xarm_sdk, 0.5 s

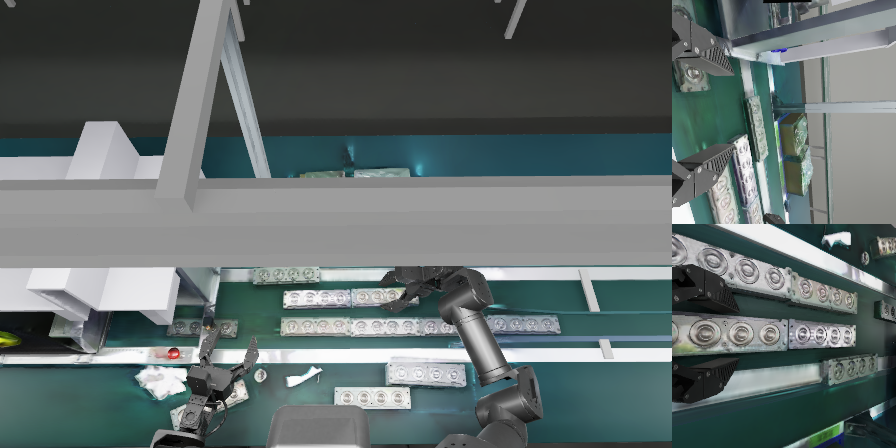R 498 -175 18, 0 59 -80, 100 2 1, 63. L 359 235 120, 93 -20 -32, -21 -98 -1, 90. Camera 54 -39 1281, 48 1 -88, 0 -100 -1
right.set_servo_cartesian([498.4, -175.0, 18.3, 179.1, -36.4, 91.8])
right.set_gripper_position(498)
left.set_servo_cartesian([358.8, 235.1, 120.2, -178.1, -71.3, -14.2])
left.set_gripper_position(711)

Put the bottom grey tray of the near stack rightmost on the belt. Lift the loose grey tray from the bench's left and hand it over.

right.set_servo_cartesian([465.6, -173.0, 73.8, 179.6, -35.9, 90.9])
right.set_gripper_position(549)
left.set_servo_cartesian([254.4, 279.6, 128.4, -170.7, -51.3, -46.2])
left.set_gripper_position(617)
